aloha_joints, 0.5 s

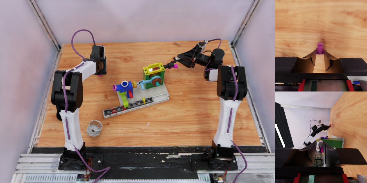R joints -6 137 80 63 -69 94, 512 -185 149, 44 90 4, 6 1 -100, 25. L joints -9 121 85 -16 -14 -6, 507 267 42, 61 15 -78, 8 -99 -13, 27. Camera -179 3 955, 51 4 -86, 1 -100 -4
[-0.150, 2.118, 1.482, -0.284, -0.243, -0.100, 0.32, -0.105, 2.386, 1.402, 1.100, -1.209, 1.633, 0.29]

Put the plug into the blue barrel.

[-0.235, 1.853, 1.368, -0.368, -0.191, 0.305, 0.00, -0.105, 2.386, 1.402, 1.100, -1.209, 1.633, 0.28]
